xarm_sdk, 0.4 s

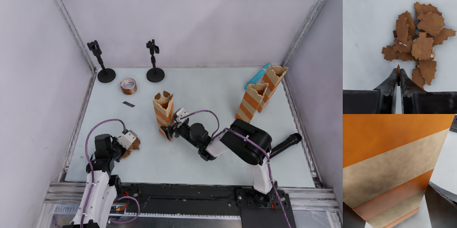R 315 91 99, 65 76 -3, 76 -65 0, 73. L 204 317 42, 71 -14 -69, -52 -77 -38, 2. Camera -184 21 963, 53 6 -85, 4 -100 -4
right.set_servo_cartesian([315.3, 90.8, 99.1, -174.5, -88.0, 43.6])
right.set_gripper_position(723)
left.set_servo_cartesian([203.9, 316.7, 41.9, -150.9, -38.2, -53.0])
left.set_gripper_position(19)

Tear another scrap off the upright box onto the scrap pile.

right.set_servo_cartesian([312.8, 87.8, 88.5, -185.6, -86.0, 54.7])
right.set_gripper_position(663)
left.set_servo_cartesian([213.9, 307.1, 46.6, -149.7, -41.5, -56.8])
left.set_gripper_position(0)
